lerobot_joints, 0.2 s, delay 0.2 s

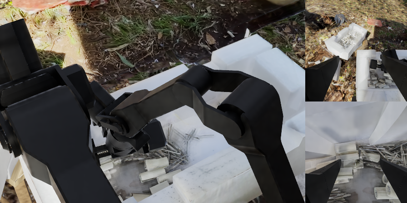R joints 20 123 71 -16 11 28, 433 -31 35, 41 -6 -91, -18 -98 -2, 78. L joints 0 69 75 -45 0 -1, 350 154 364, 77 1 -64, 2 -100 1, 86. Camera -127 209 850, 59 -35 -73, -51 -86 0
{"right_j1.pos": 19.5, "right_j2.pos": 122.6, "right_j3.pos": 70.9, "right_j4.pos": -16.4, "right_j5.pos": 10.9, "right_j6.pos": 28.1, "right_grip.pos": 90, "left_j1.pos": 0.4, "left_j2.pos": 69.5, "left_j3.pos": 74.6, "left_j4.pos": -44.8, "left_j5.pos": 0.0, "left_j6.pos": -0.6, "left_grip.pos": 100}

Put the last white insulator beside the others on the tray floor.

{"right_j1.pos": 19.4, "right_j2.pos": 122.0, "right_j3.pos": 70.6, "right_j4.pos": -18.6, "right_j5.pos": 9.7, "right_j6.pos": 28.6, "right_grip.pos": 90, "left_j1.pos": 0.4, "left_j2.pos": 69.5, "left_j3.pos": 74.6, "left_j4.pos": -44.8, "left_j5.pos": 0.0, "left_j6.pos": -0.6, "left_grip.pos": 100}
